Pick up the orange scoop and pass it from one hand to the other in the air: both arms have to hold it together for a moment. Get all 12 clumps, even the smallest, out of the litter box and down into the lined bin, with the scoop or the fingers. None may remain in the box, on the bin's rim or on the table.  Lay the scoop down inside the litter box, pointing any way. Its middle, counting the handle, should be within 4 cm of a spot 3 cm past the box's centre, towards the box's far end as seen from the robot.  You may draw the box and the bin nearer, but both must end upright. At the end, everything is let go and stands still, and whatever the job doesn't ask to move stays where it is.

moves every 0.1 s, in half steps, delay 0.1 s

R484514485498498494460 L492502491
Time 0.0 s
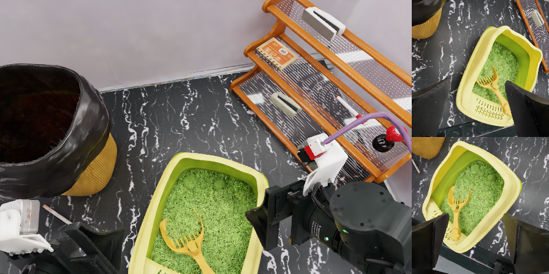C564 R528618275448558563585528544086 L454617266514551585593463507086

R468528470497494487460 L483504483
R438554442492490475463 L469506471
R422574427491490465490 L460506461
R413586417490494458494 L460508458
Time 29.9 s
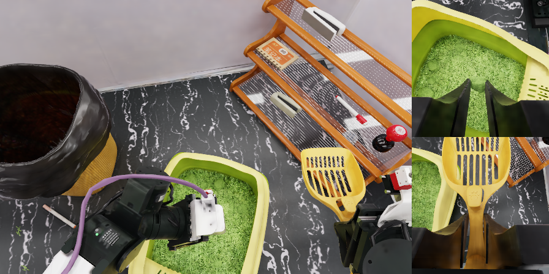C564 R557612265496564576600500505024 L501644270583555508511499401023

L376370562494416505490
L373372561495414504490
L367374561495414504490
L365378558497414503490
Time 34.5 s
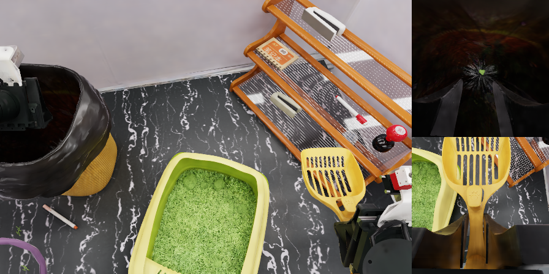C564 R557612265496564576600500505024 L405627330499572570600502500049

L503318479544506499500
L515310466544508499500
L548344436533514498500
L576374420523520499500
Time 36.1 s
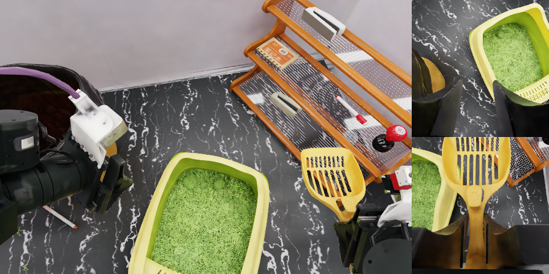C564 R557612265496564576600500505024 L465614289556566550569497428049

L607570440513612494500
L606586439506612495500
L601602430500612497500
L596604424497610497500
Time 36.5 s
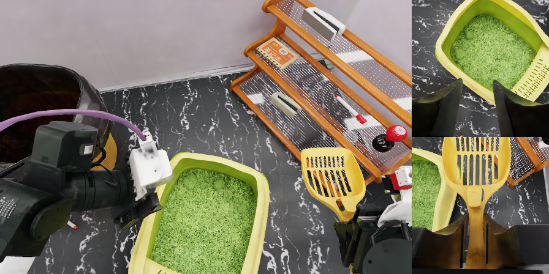C564 R557612265496564576600500505024 L481626281574565519525499403049

L586604416496610495500
L579600414495608494500
L570596417495608491500
L565590416495606488500
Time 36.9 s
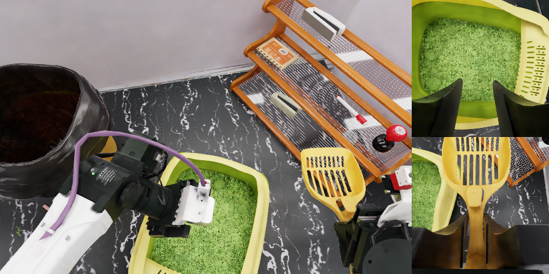C564 R557612265496564576600500505024 L496649270568568473468494406049

L556590416494596490500
L548590415491588489500
L537588424491562489500
L530588437494540490500
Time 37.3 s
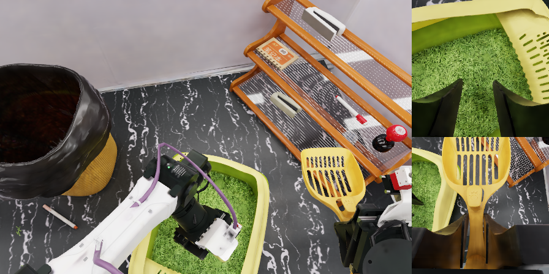C564 R557612265496564576600500505024 L505668258550566444430493429049

L517572453496520493500
L515564466496510493500
L517550480498504494500
L517544483495502494500
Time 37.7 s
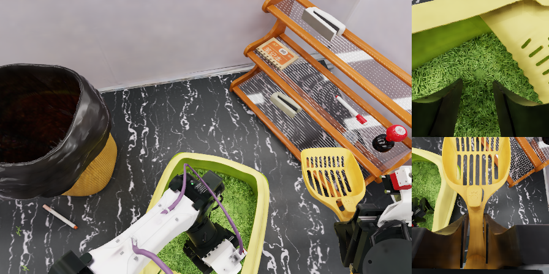C564 R557612265496564576600500505024 L507679253546566440424494436049

L511526485493500495500
L507512486492498497500
L501504486492498499500
L497504484490498501500
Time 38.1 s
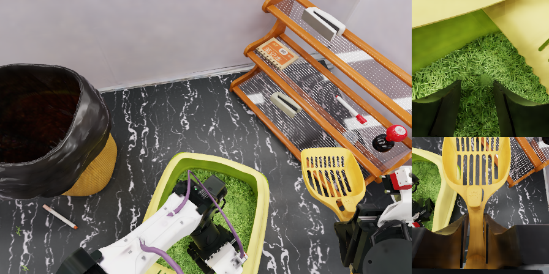C564 R557612265496564576600500505024 L509681253547565441423497436049

L495504483490498504500
L494504484490500504500
L494504484490500504500
L494504484490500504500
L494504484490500504500
L494504484490500504500
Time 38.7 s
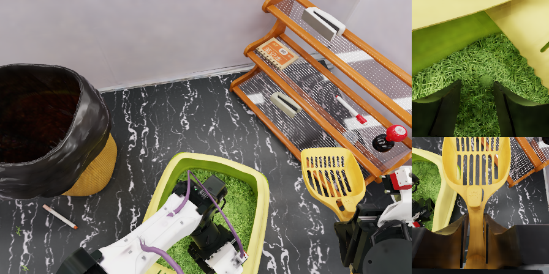C564 R557612265496564576600500505024 L509681253548565441423498436049

L492504485491500505500
L492504488493500504500
L492504491495500504500
L492504494
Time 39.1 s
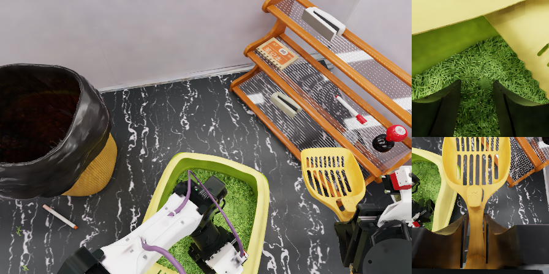C564 R557612265496564576600500505024 L509681251549562439424496435049

L492504497
L492504497
L490506498
L492506497
L492504499501502504460
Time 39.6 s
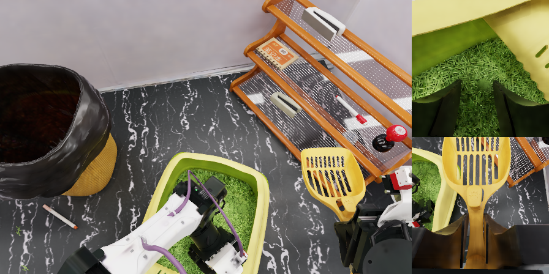C564 R557612265496564576600500505024 L509681251549562438424496435049

L492504499502502506460
L491504502502502506463
L494504502503500503484
L495504504503500503484
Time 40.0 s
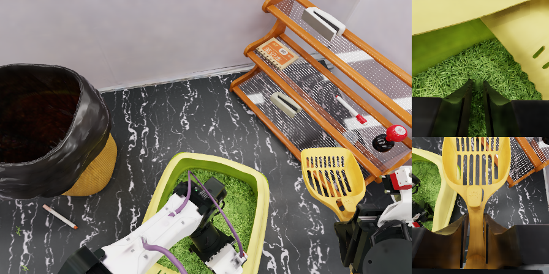C564 R557612265496564576600500505024 L509681250548562438424495436016

L495504504503500503484
L495504504
L495504504
L495504504
L495504504
L495504504
L495504504
L495504504
L495504504
L489480512
L483454520
L471410536503496503490
L471366558507490496490
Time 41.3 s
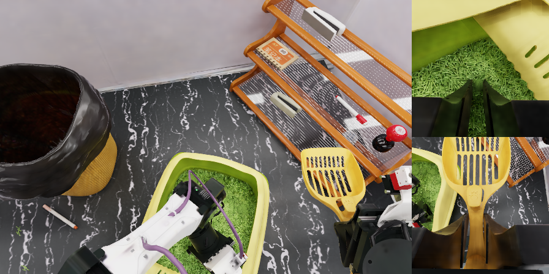C564 R557612265496564576600500505024 L506680249544563435423488437016

L462334578511464491490
L449320582512442489490
L443312577514422488490
L447306579517410485490
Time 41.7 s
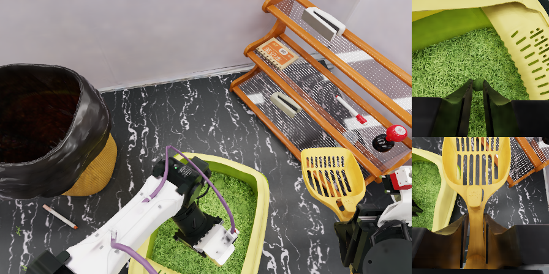C564 R557612265496564576600500505024 L498662260555565447439488422016

L446320574515402484490
L448334580515398484490
L444344584517396483490
L439346591520396483490
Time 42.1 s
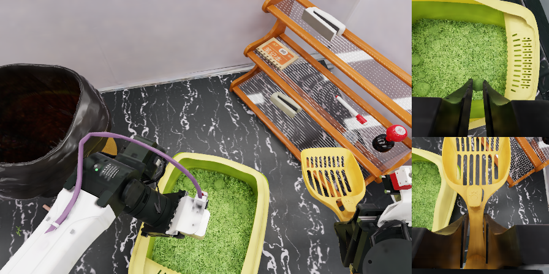C564 R557612265496564576600500505024 L488642268571567479482489402016

L429346592522396486490
L422344593525394486490
L416342592526394487490
L412334594529394488490
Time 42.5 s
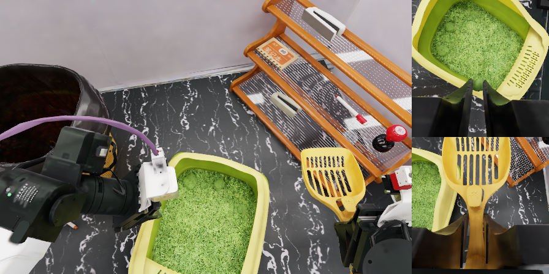C564 R557612265496564576600500505024 L476629277570569515531490405016

L407324598535394488490
L399318597538392488490
L383324600539394490490
L367330604540394491490
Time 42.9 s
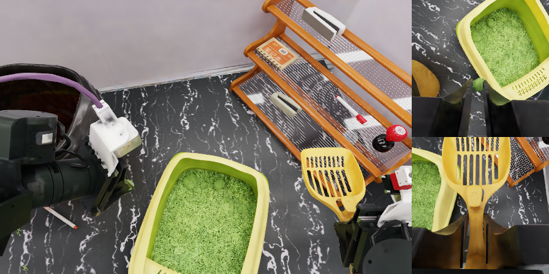C564 R557612265496564576600500505024 L464615288555570545568494427016

L349360609536404492490
L337398614529414493490
L333436616524432494490
L334448611527444497490
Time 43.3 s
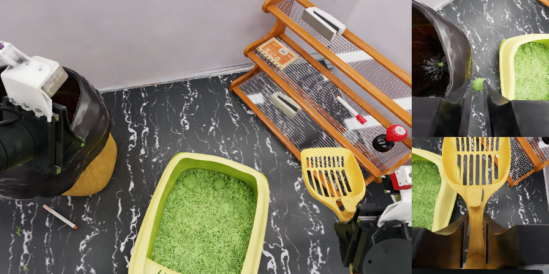C564 R557612265496564576600500505024 L442602304528566570593499464016

L340446606531456499490
L346436606535462501490
L366440599537470502490
L385458588531474505490
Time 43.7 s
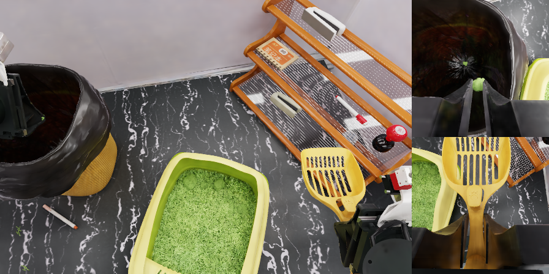C564 R557612265496564576600500505024 L415607321508566575600498491016

L424500562517482504490
L450522552511488506490
L472544538504492507490
L481556536501494507490
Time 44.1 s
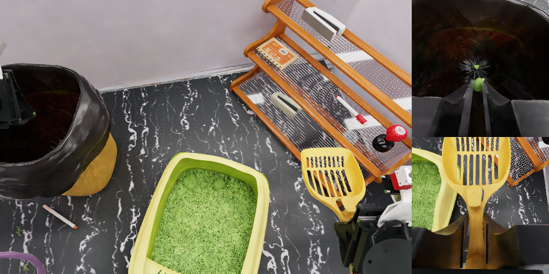C564 R557612265496564576600500505024 L407618325504572569600497497016

L482540540507496508535
L483518544512498508535
L487480546524500509532
L487452546529500509500
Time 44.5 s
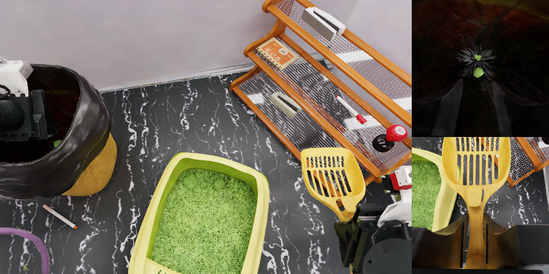C564 R557612265496564576600500505024 L406635324503582557600496500049

L489436545534500508500
L489432545534500508500
L487432543534500508500
L489432542534500508500
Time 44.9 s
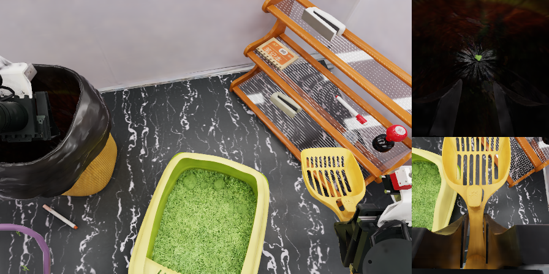C564 R557612265496564576600500505024 L406637324502582557600497500050

L490434540532500506500
L491438535529500506500
L493444525524500506500
L495450518520500504500
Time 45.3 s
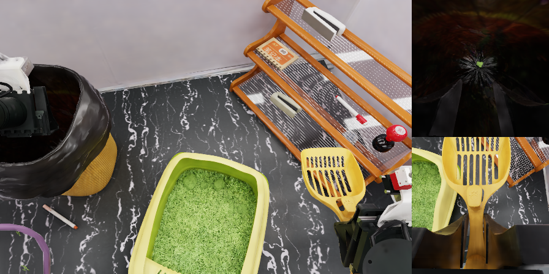C564 R557612265496564576600500505024 L405635328501578562600498500050

L497456508514500504500
L498470501510500502500
L500488497
L500504497
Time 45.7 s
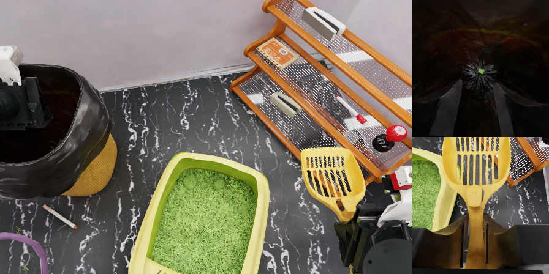C564 R557612265496564576600500505024 L405626330499572570600501500050

L500520497493502498500
L500526497490502498500
L500526497490502498500
L500526497490500498500
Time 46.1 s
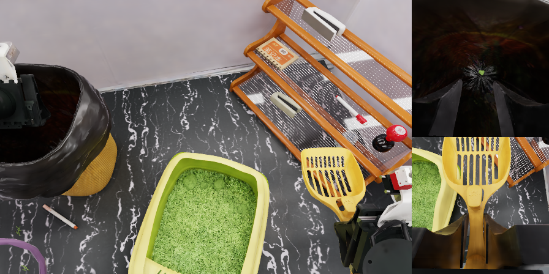C564 R557612265496564576600500505024 L405625330499571570600501500050

L500524497493500498500
L500522500493500498500
L500520500
L500518500
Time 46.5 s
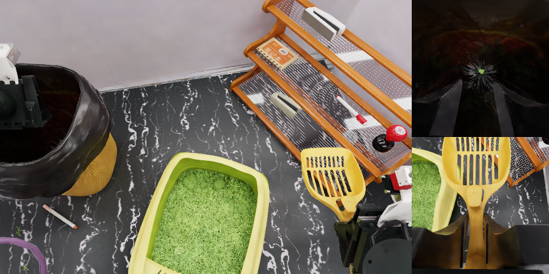C564 R557612265496564576600500505024 L405626330499572569600501500050

L500510500
hold
L500492500
L499466498508500501500
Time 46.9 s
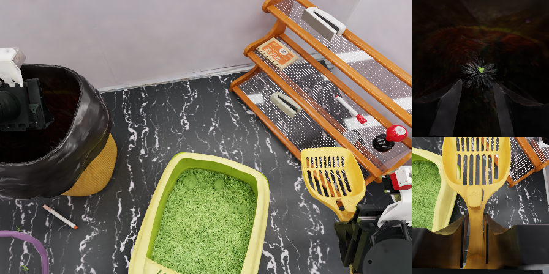C564 R557612265496564576600500505024 L405629330500574567600500500050

L497440497517500501500
L496392495528502502500
L498350491538502501500
L505316482547504502500
L510306469549504502500
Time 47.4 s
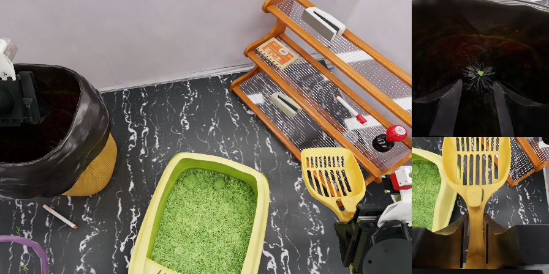C564 R557612265496564576600500505024 L405617332501566575600501499050

L542340445538510501500
L568372432527516500500
L607414416516524500500
L638448405504532499500
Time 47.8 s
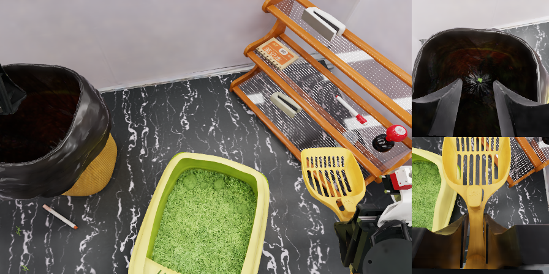C564 R557612265496564576600500505024 L410597324503554584600502495050

L659474400499536498500
L660476397499536498500
L653492395497536500500
L647504395497536500500
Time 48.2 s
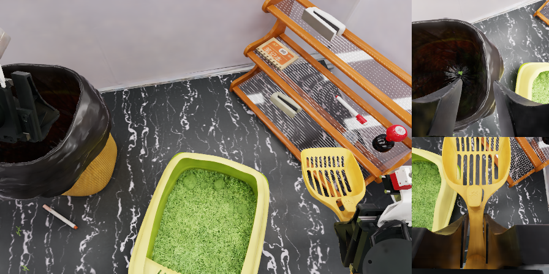C564 R557612265496564576600500505024 L433594312519555581597502477050

L638534400497538500500
L630554409500538500500
L618576425504538499500
L614582442510540496500
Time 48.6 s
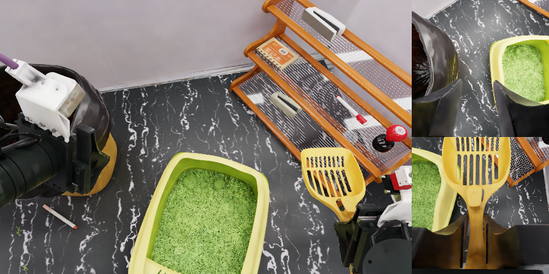C564 R557612265496564576600500505024 L457603294536561571589500455050

L611588453516542494500
L615586458517544493500
L617586461520548490500
L620584461522550489500
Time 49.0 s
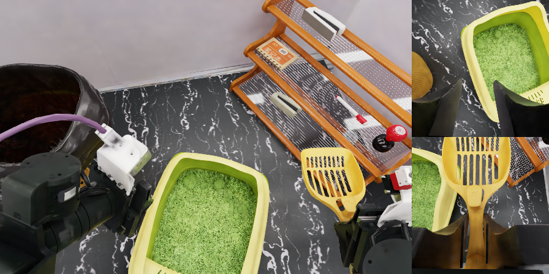C564 R557612265496564576600500505024 L473623283550564559577498437050

L616588462521550487500
L614590463521550487500
L611596466521550484500
L610608470519550486500
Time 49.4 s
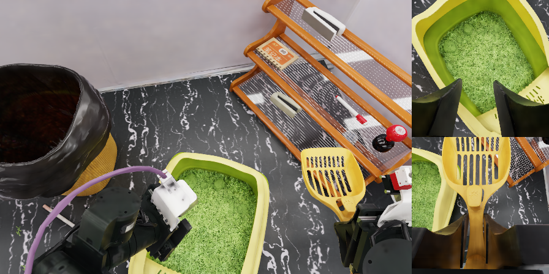C564 R557612265496564576600500505024 L489642273564563545559498420050

L603620478515546487500
L597622483515542487500
L586606501517530485500
L577592512518520484500
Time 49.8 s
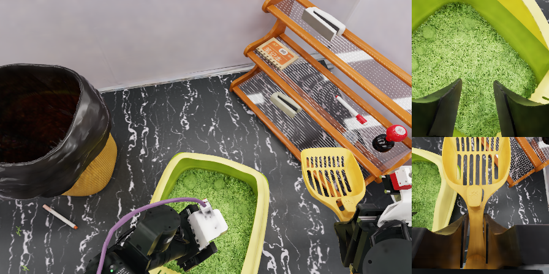C564 R557612265496564576600500505024 L502664268572562530541497409050

L564564521518512484500
L553544520517506485500
L541526517515504487500
L535522512514504488500
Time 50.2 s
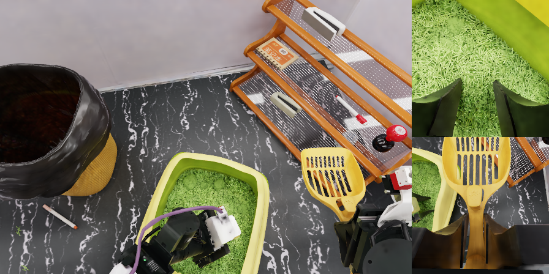C564 R557612265496564576600500505024 L510678269575560528536498407050

L522514507511502491500
L514506504508500493500
L507498499506500495500
L506496498505500496500
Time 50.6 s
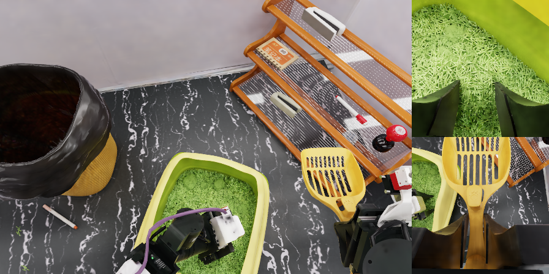C564 R557612265496564576600500505024 L513681271577557529535501406050

L503498495
L503500495
L503500495
hold
